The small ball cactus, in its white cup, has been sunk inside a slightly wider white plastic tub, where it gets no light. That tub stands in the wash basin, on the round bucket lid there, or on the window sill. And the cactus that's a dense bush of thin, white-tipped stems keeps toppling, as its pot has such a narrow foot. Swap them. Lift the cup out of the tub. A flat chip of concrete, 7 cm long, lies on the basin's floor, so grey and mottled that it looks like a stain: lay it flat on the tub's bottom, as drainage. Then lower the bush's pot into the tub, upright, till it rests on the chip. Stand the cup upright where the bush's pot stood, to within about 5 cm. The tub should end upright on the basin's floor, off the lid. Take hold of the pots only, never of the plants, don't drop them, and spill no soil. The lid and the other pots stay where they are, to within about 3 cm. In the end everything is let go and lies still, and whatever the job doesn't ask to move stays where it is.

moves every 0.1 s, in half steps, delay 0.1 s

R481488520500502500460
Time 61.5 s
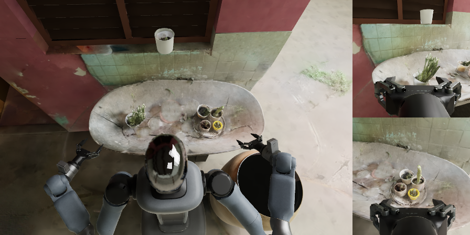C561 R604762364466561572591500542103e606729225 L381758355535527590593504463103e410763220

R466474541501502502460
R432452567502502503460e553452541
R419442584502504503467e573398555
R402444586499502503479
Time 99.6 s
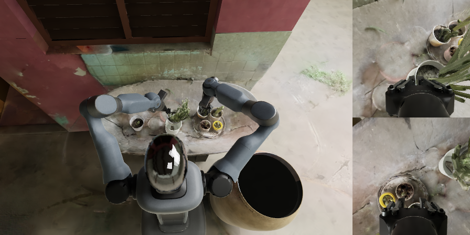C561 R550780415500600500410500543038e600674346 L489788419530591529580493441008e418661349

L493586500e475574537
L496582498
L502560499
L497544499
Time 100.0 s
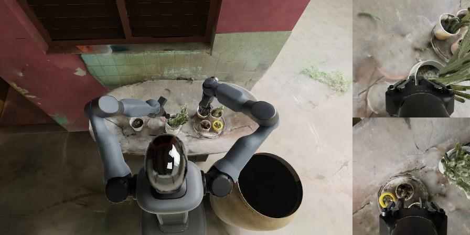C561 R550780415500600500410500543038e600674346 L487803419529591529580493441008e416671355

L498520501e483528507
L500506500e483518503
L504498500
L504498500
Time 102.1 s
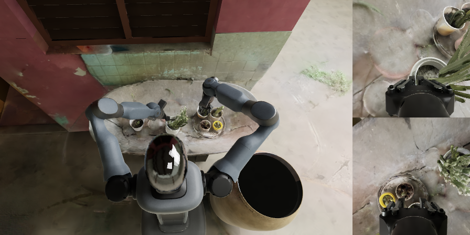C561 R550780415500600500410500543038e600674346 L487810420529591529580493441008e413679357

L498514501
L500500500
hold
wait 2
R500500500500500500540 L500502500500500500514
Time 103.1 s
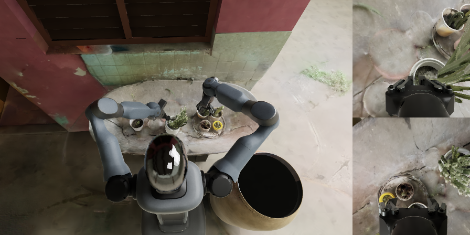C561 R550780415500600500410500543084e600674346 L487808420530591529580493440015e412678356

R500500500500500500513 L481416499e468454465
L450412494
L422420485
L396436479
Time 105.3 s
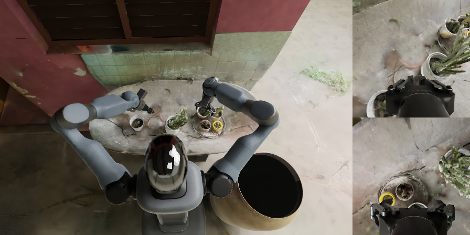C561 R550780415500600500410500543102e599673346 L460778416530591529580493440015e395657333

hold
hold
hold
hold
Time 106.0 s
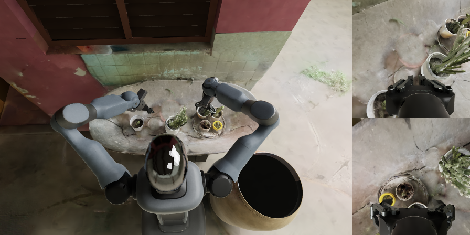C561 R550780415500600500410500543102e599673346 L460778416530591529580493440015e395657333

done
